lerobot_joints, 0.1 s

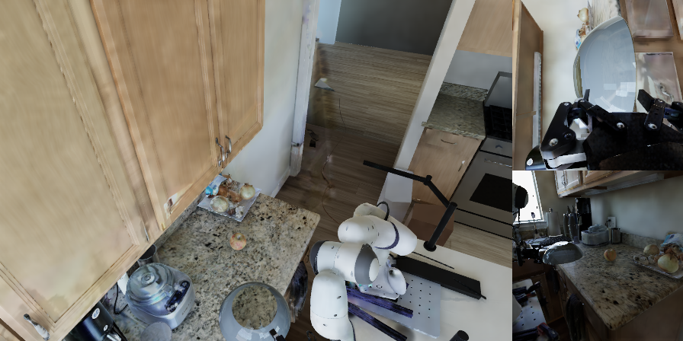R joints 63 58 27 -98 -79 67 72, 278 443 24, 84 -53 -12, -9 8 -99, 88. Camera 114 932 1273, 33 -70 -64, -91 -42 0
{"j1.pos": 62.5, "j2.pos": 58.2, "j3.pos": 27.0, "j4.pos": -97.7, "j5.pos": -79.1, "j6.pos": 67.5, "j7.pos": 71.9, "grip.pos": 100}

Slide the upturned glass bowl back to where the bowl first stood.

{"j1.pos": 63.1, "j2.pos": 58.1, "j3.pos": 26.7, "j4.pos": -97.6, "j5.pos": -79.7, "j6.pos": 65.9, "j7.pos": 70.7, "grip.pos": 100}
